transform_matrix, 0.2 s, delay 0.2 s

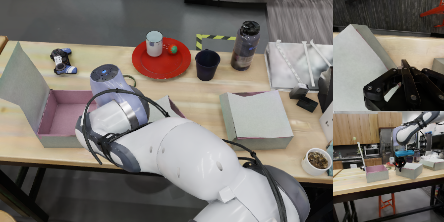R 519 152 71, -1 -2 -100, 34 94 -2, 0. Camera 5 175 941, 55 -19 -81, -32 -95 0
matrix: -0.940 0.340 -0.009 0.519 0.340 0.940 -0.020 0.152 0.001 -0.022 -1.000 0.071; gripper: 0.000

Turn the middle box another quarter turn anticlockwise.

matrix: -0.932 0.362 -0.002 0.460 0.362 0.932 0.001 0.139 0.002 0.000 -1.000 0.084
